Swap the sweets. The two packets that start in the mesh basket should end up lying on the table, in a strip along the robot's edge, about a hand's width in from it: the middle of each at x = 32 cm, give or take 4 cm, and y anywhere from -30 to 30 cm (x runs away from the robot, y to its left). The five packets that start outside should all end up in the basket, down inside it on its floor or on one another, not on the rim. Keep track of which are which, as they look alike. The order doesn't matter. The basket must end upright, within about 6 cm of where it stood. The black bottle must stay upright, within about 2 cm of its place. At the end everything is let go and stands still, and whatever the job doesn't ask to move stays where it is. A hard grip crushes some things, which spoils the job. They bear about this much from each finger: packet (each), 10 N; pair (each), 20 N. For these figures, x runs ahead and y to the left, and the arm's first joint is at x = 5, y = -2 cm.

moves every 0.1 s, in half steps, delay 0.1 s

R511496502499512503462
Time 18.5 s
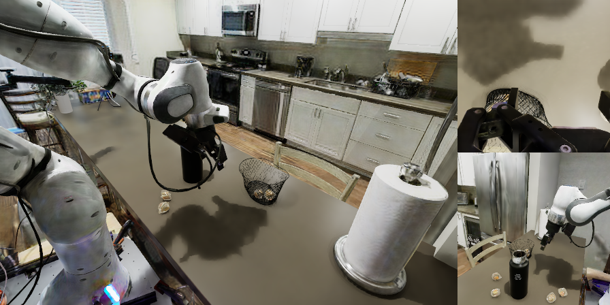C529 R490601413519597517432500574089e397499324

R525492504499524503462
R554498509496548506465
R581502512493570509475
R605514516489588510485
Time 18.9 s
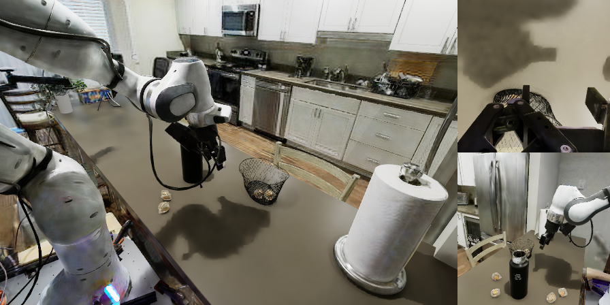C529 R493601413519597515443498582060e399499327

R620524522487600511495
R628532525487604507500
R630536527487608505500
R631538528487608500500
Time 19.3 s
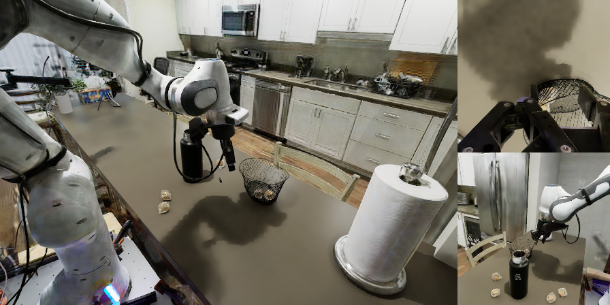C529 R508603415521598502489500599050e410496341

R631536528489608498500
R629536529491608493500
R628538527490608489500
R624538527491602486500
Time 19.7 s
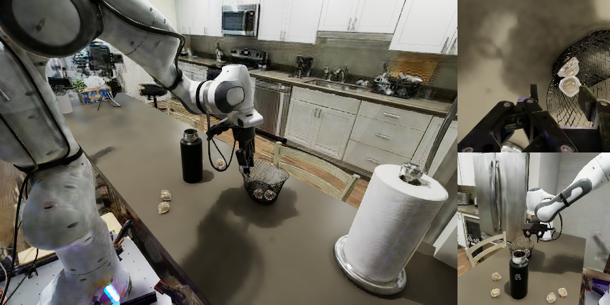C529 R525609418520597487542503591050e429497354

R619538526490596484500
R598534521491578486500
R580530517492562488500
R553518511493538492500
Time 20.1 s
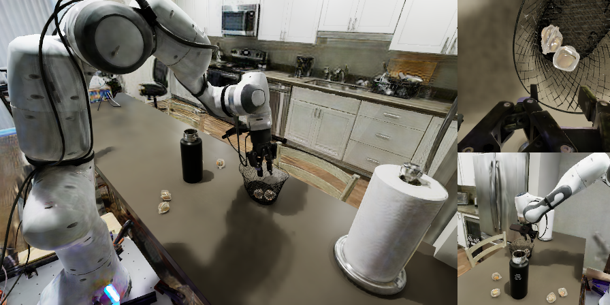C529 R540615421518595476577501563050e446503362

R532506506494522494500
R517496500494512496500
R509490497495506498500
R507490495496504499500
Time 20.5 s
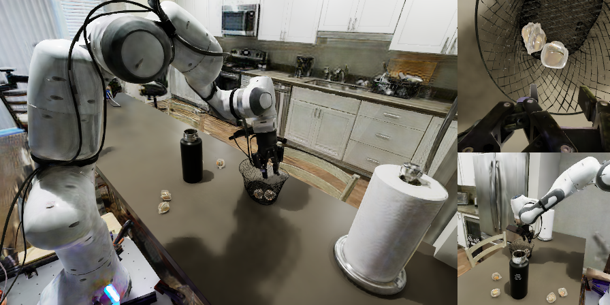C529 R544617423518595473584500554050e451507366

R504492494
R504494494
R503498497
hold
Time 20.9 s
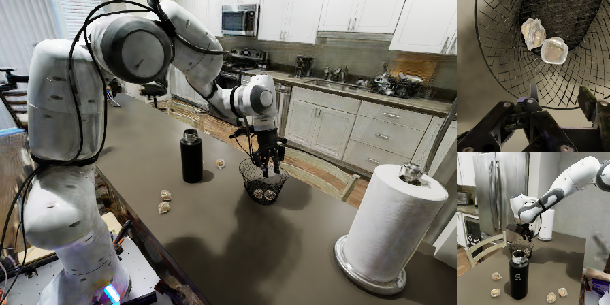C529 R545616422518594471585500553050e451507366

hold
hold
hold
hold
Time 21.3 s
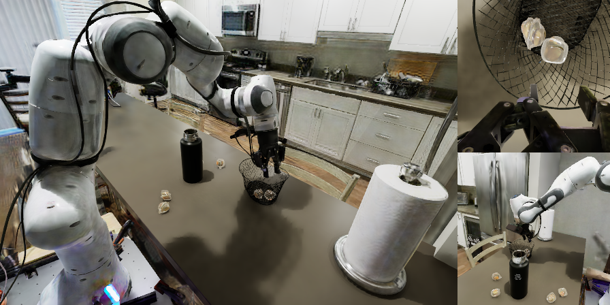C529 R545616422517594471585501553050e452507367

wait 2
R501518504
R505536507
R507568508
R512596511501502497500
R514608510
R513612508
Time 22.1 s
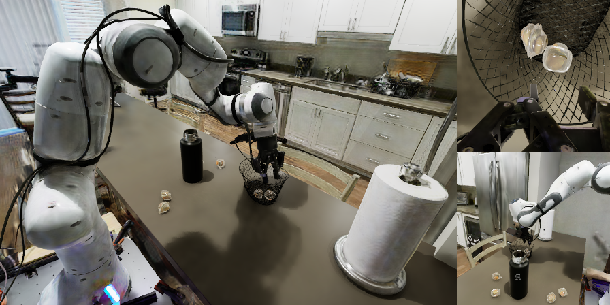C529 R545624422517593469586502552050e455510369

R510598505
R508582504
R506560504506498498500
R504546505506498498500
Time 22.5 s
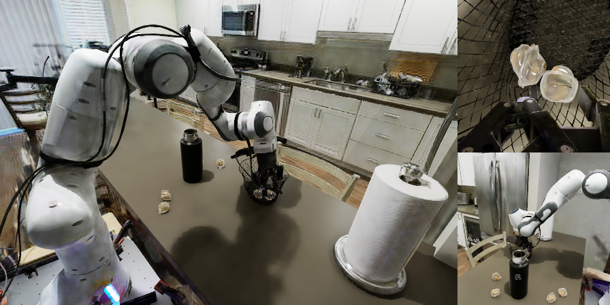C529 R546639422516593468586502551050e461515372

R505528507506498498500
R505514507506498498500
R505506507506498498500
R505504507505498496500
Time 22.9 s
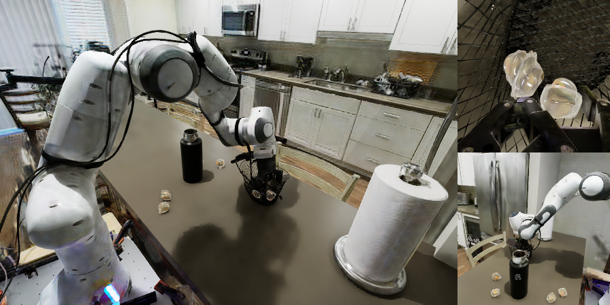C529 R546643421516593468586503551050e463516373

R505504507505498496500
R505504507505498496500
R502504506
R498504501
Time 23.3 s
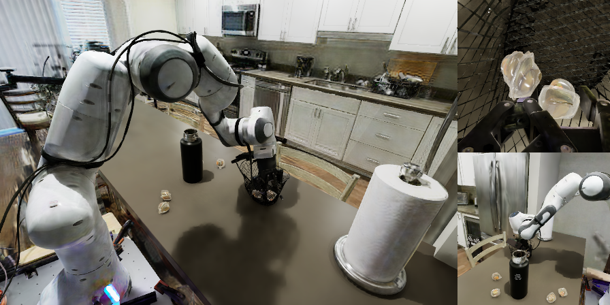C529 R547643422517594469585501552050e463516373

R496504499
R495502498
R495500498
R497498499
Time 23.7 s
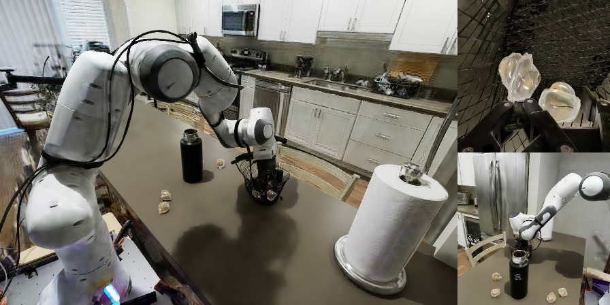C529 R547644423518594470585500552050e463516373

R497496499
R497496499
R497496499
R497496499
R497496499
R499496498
R499496498
R499496498
R499496498
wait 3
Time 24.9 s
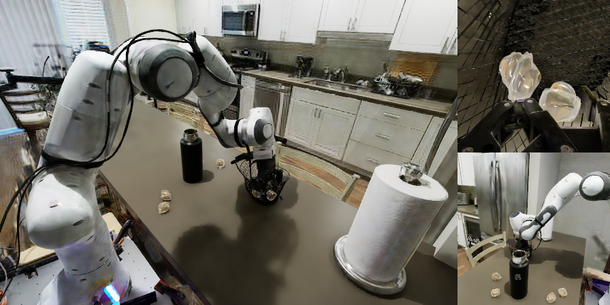C529 R547644423518594470585500552050e462516373

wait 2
R499500498501500502485
R499500498501500502485
R499500498501500502488
hold
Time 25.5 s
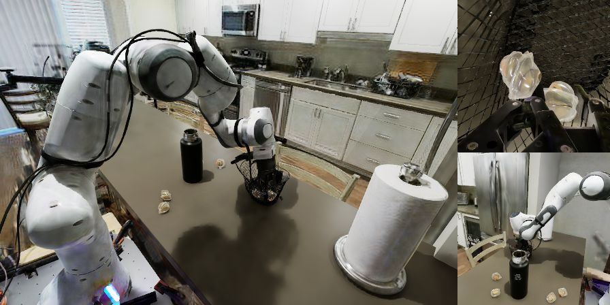C529 R547643422518594470585500552036e462516373

hold
R498500501
R498480501
R497462503
R494420506
R490386508
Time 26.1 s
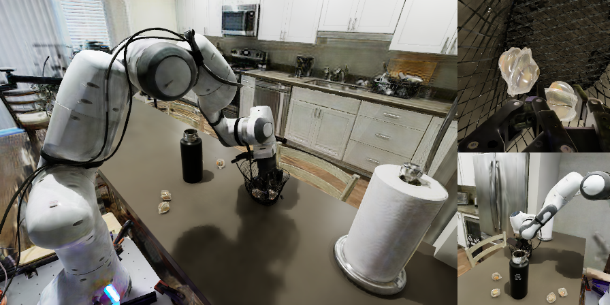C529 R548641422519594471585499552035e461515372

R482364504
R475354500
R464376487
R453400476
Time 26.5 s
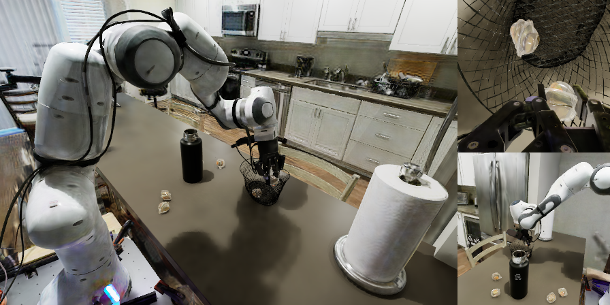C529 R547622422519594471586499552035e454509368

R448432467
R445452464
R458474472
R471486485
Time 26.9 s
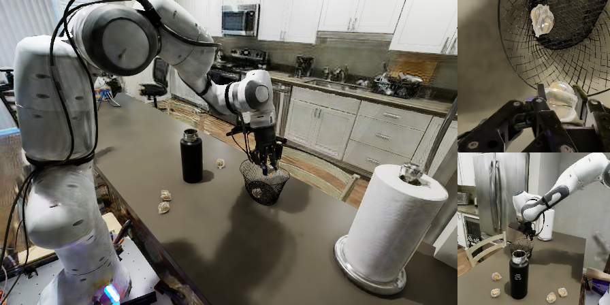C529 R541611418519594470586499552035e446503364

R483496493
R491500499
R494502502
R497500503
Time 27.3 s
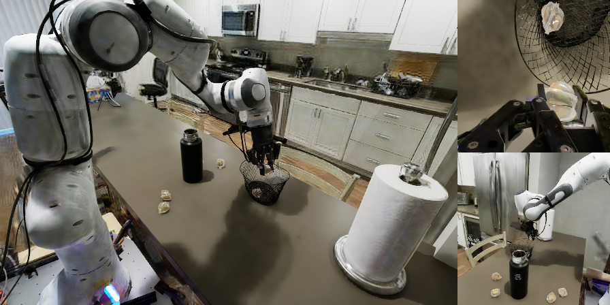C529 R539610416519594470585499552035e443502362

hold
hold
hold
hold
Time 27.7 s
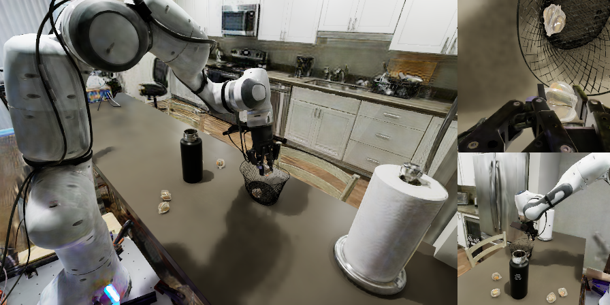C529 R538610416518594471585500552035e443502362

R501496502
R501496504
R501498502
hold
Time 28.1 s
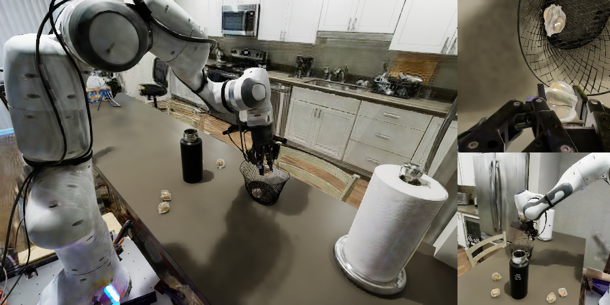C529 R538610416517594471585501552035e443502362

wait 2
R488500485
R476500473
R445514439
R418526410
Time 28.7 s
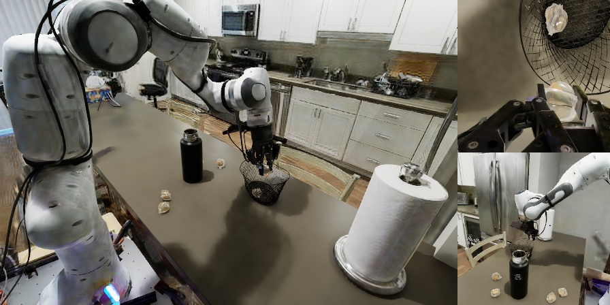C529 R537610415517594470585501552035e442501361

R394542385
R381552372504498494500
R377560365506498494500
R375564361506498492500
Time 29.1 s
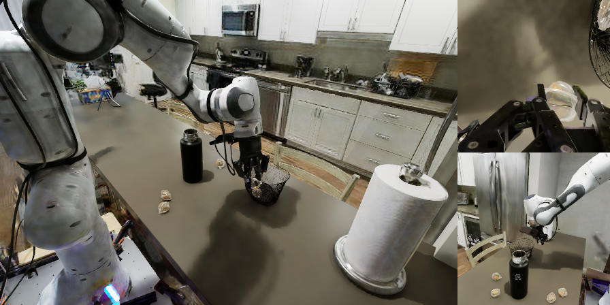C529 R524616400514594468586505551035e432498355

R382566368506498492500
R388566374505496490500
R401566386505496490500
R411564398507496489500
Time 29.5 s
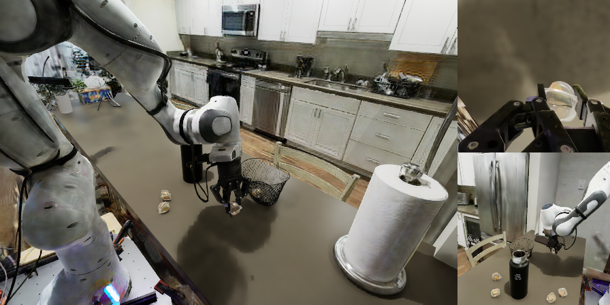C529 R507626381513594468586506551035e419495346

R425560414507498489500
R434556428507498489500
R449552446507498489500
R460550457507498491500
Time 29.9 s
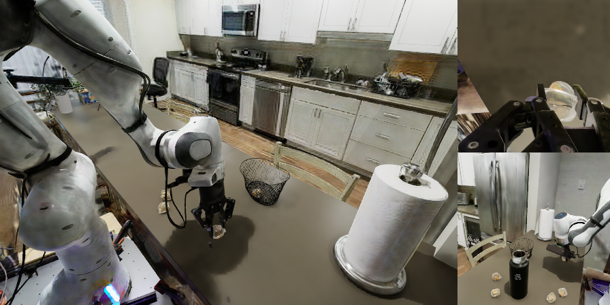C529 R496636367514594468586505552035e412495342

R474544473507500491500
R484540484506500492500
R495528498506500492500
R498520505506500494500
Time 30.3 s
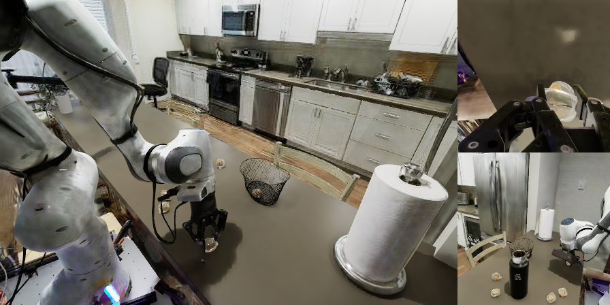C529 R491641361515594468586503551035e411495342

R500514511507498495500
R500512513507498495500
R500512513505498496500
R500512511505498496500
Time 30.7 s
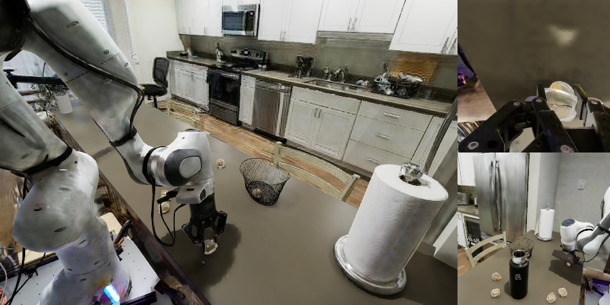C529 R491642361516594469586503551035e412495342

R499510509
R499508504
hold
hold
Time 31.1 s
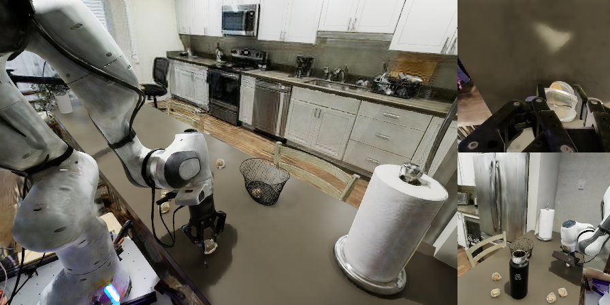C529 R491644362517594470585501552035e413495343

hold
hold
hold
hold
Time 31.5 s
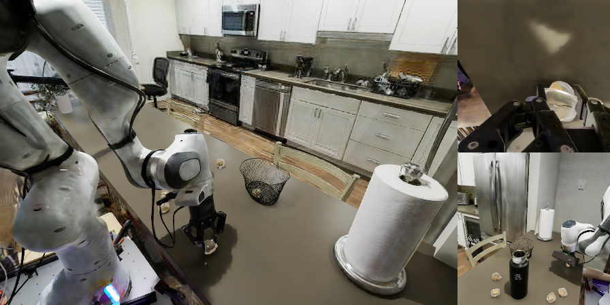C529 R491644362517594471586500552035e413495343

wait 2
R501498502500500500532
R501498502500500500532
R501498502500500500529
R501496502500500500519
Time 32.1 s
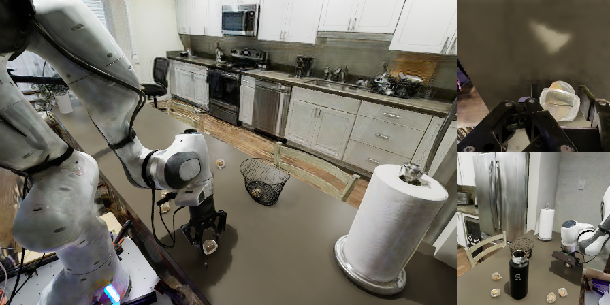C529 R491644362517594471586500552052e413495343

R501476502500500500510
R499456504
R505420515498492505500
R509390525495484510500
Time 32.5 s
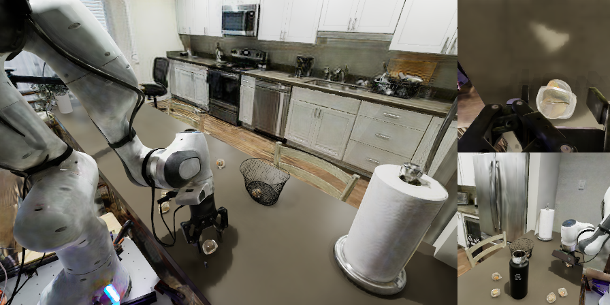C529 R492642363517594471586500552067e411495341

R523376547494466519500
R532376567493452528500
R539396582494440538500
R547416592492434545500
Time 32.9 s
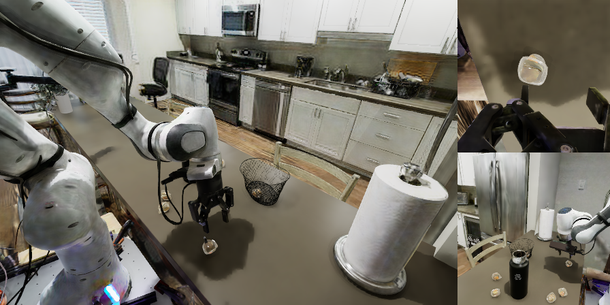C529 R497626370516594471575507565067e404496336

R553438598492428549500
R560456604491426554500
R564472609494424555500
R567482612495424557500
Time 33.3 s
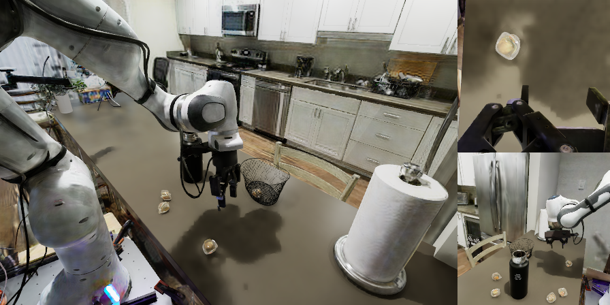C529 R505614383509596473545520587067e413495339

R569490613496422556500
R570494615498422556500
R569498620503420556500
R568500622505420556500
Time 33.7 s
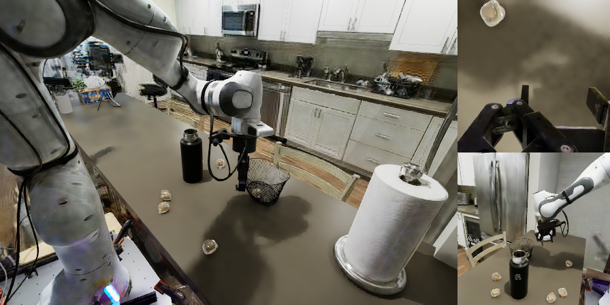C529 R516611397498596474503526596067e429497351

R568504622509420556500
R569510624511420556500
R564518622513424555500
R559526619514426552500
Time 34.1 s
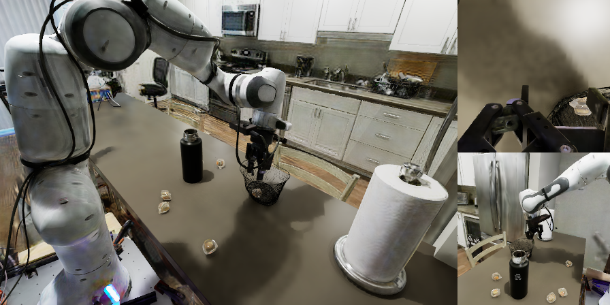C529 R528610411487596474459519589067e445503364

R543536599513442544500
R530540579513456536500
R513530555509474526500
R498514537507486519500
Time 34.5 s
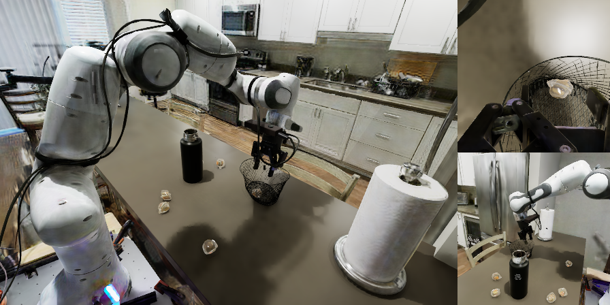C529 R536615422479594473434507575067e458513374

R486500528505494515500
R481492524505496513500
R476492523505496513500
R476496521504498511500
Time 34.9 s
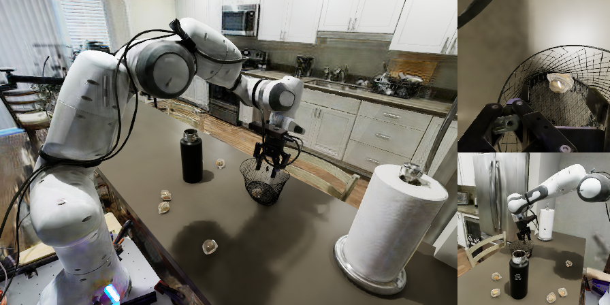C529 R538617424477593472431504572067e461517376

R481500517503498509500
R489502510502500506500
R495502504
R500502500
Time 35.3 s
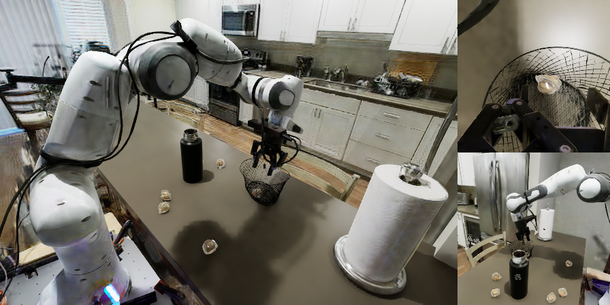C529 R535616426473593474430500572067e462517376

hold
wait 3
R497518499
R497536499
R495570498
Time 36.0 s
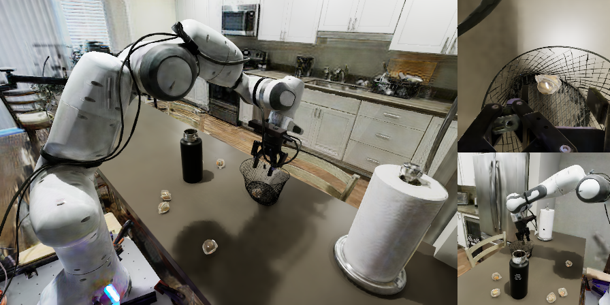C529 R535617426473593474430500572067e462518376

R494598496
R496612495
R496612495
R496596495
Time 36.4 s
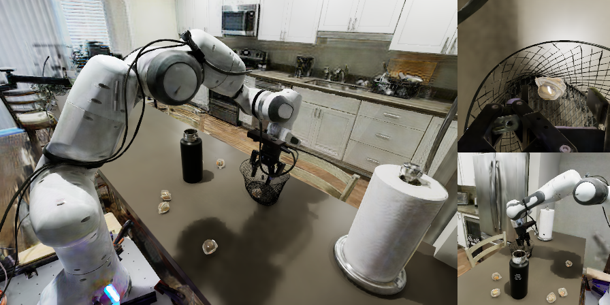C529 R534629426471592473430499572067e465521378

R499582496
R499562496
R501548497
R501530497
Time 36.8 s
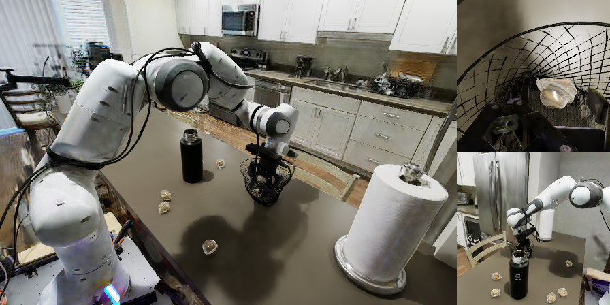C529 R533641425471592473430499571067e467524380

R502518499502500495500
R502510499502500495500
R502508499502500495500
R502506499502500495500
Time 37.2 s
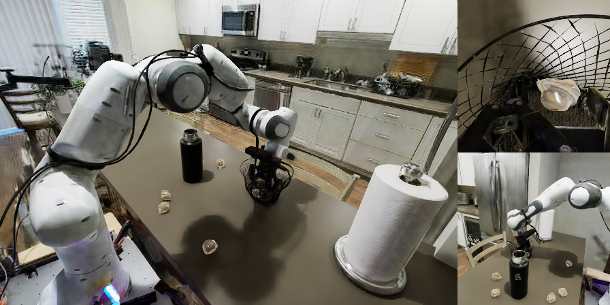C529 R533643425471592473430499571067e468525380

R502506499502500495500
R501506497
R499502496
R499498496
